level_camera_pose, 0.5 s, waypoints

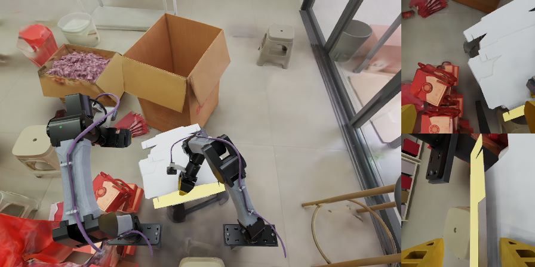R -94 899 284, -47 51 -72, -19 73 65, 44. L -314 626 385, 4 89 45, 100 0 -7, 92. Camera 1435, -1 84 54, 100 1 0
R476725321453551428481573565044 L421657346504589545600500493092

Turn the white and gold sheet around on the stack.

R475717324452552429481572566050 L422657346504589545600500492093
